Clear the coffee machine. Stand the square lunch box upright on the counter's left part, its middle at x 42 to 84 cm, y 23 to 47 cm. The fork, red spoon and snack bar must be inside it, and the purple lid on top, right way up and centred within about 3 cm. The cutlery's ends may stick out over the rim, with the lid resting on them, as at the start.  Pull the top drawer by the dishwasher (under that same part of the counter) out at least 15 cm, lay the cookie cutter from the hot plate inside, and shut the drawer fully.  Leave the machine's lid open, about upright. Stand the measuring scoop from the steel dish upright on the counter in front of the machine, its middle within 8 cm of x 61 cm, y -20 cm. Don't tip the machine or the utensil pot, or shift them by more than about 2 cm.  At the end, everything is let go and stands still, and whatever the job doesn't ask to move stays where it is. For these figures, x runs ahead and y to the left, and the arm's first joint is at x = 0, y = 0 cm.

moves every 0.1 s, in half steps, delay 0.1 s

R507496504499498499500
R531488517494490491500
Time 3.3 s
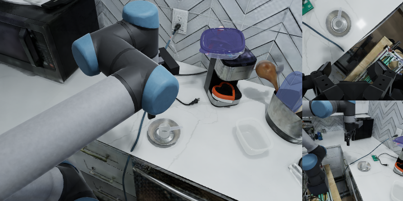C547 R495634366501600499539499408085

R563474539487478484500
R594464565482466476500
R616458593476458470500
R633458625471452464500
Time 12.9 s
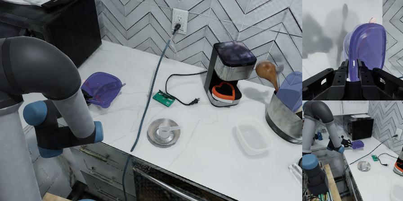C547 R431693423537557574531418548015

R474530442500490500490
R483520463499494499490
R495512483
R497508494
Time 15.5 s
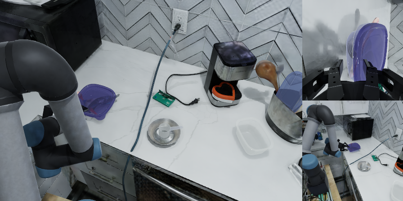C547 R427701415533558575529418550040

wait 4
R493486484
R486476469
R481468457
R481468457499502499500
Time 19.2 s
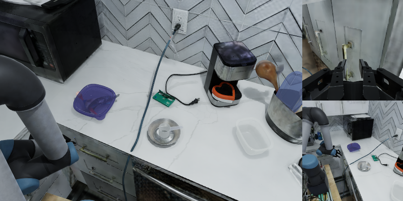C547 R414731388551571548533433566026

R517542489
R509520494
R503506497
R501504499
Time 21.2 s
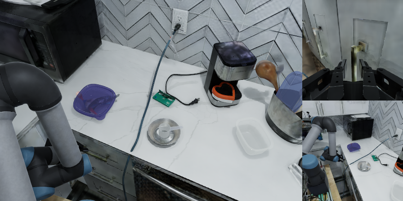C547 R423746393551572547532433567026

R507510507
R501504504
R499504499
R496510496
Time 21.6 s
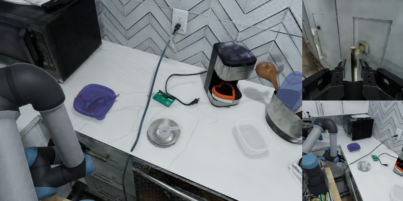C547 R424748394551572547532433567026

R490508484499500501500
R488504476
R485500470496498501500
R485500470
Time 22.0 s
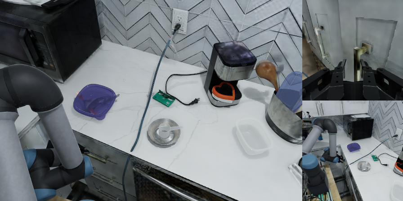C547 R423749390551572546533434567026

R483500469496500501500
R483500469496500501500
R483500469494500503500
R486498474
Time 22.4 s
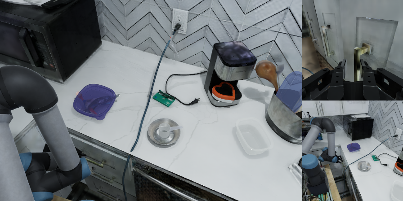C547 R420749385550574544533436569026

R485498473
R483500472497500503500
R483500469
R483498469494500503500
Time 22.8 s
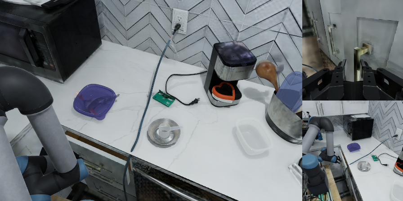C547 R418749380550575543534437570026

R483498469
R482498467494498503500
R483500469
R486498474
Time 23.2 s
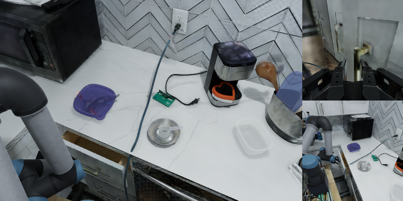C547 R415749374548577541534440572026

R486498474496500501500
R485498473
R483498469496500501500
R483498469497500503500
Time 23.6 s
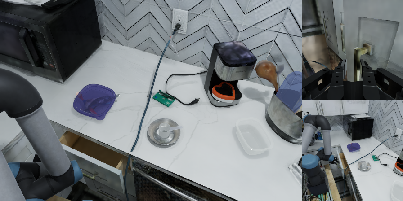C547 R413749370548578540535441573026

R483498469
R483498469497500503500
R483498469496500501500
R485498473
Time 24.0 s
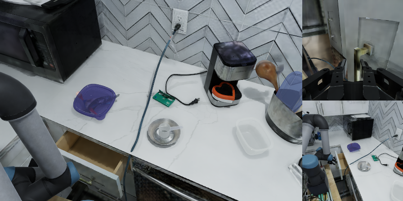C547 R411749365547579538536443574026

R486498474497500503500
R485498473497500503500
R483498469
R482498467496498501500
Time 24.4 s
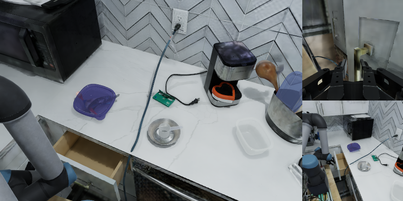C547 R408749360547581536537445575026

R483498469497498503500
R483498469496500504500
R483498469
R485498473496500501500
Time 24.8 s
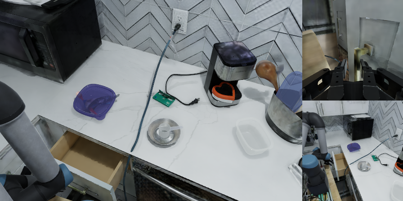C547 R405749354545582534537447576026

R490498484
R496498496
R494476491
R490454484
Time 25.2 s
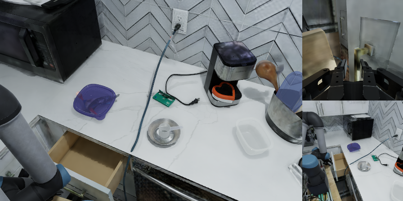C547 R405749352546583533537448577026

R490414484
R493392493
R499372501
R501372504
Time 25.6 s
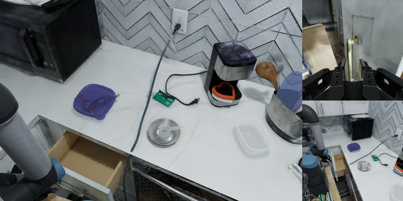C547 R404734350546583533537449577026

R518372513504500501520
R531376523506498500520
R552386536508498500520
R560394545508498500509
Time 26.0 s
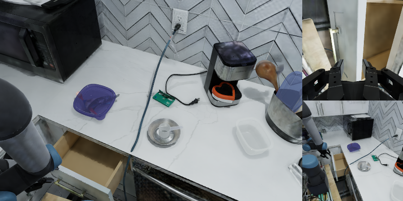C547 R408708354545582536536447576046

R569400547510498502500
R570400549508498500500
R572400548510498499500
R570400549510498499500
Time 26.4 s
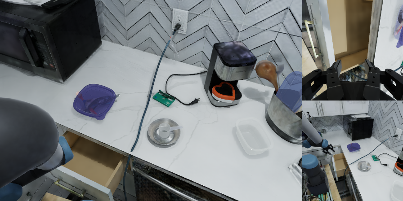C547 R421691362544580541536443574046

R572400548510498499500
R572400548510498499500
R545436529507500499500
R518472513
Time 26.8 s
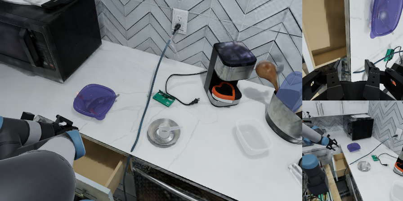C547 R432675370545577545534439571046

hold
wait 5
R500498506
R504500518499500504500
R509506538497502508500
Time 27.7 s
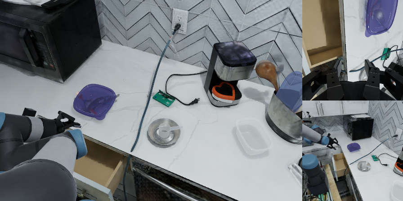C547 R433674372544577546535438570046

R519510562496502513500
R530514582497504514500
R543514601498502516500
R561516617501502518500
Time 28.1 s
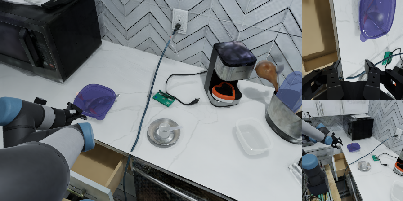C547 R438676385538582543541443571046

R581516631504500518500
R607514638507500518500
R634512640513498516500
R664510636517498514500
